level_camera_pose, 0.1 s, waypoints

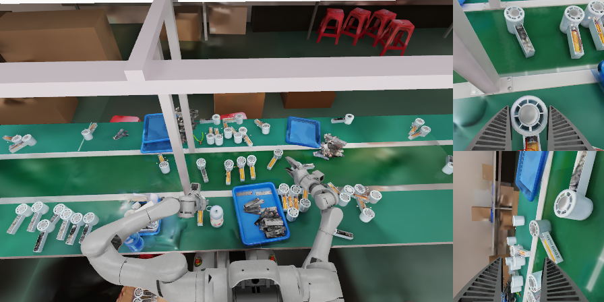R 359 1090 793, -31 38 87, 13 93 -35, 64. L -135 1168 596, 6 86 50, 100 -2 -9, 60. Camera 1242, 0 78 63, 100 -1 0
R590772448469538587513593465064 L466792399506586550600498491060

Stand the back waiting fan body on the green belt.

R590772448469538587513593465065 L474785414504584555599502490050
